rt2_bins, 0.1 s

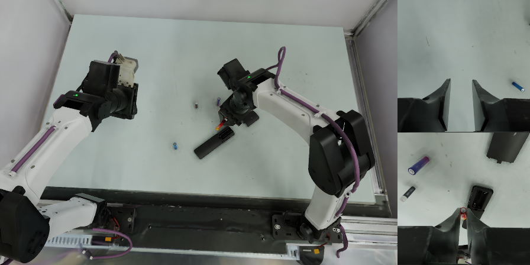R 317 -56 61, 19 7 -98, -64 -75 -17, 9. L 313 240 126, 57 -12 -81, -20 -98 0, 33. Camera -27 21 821, 36 1 -93, 5 -100 1

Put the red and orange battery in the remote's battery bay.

0 129 128 125 127 129 127 255 128 128 128 128 128 128 161
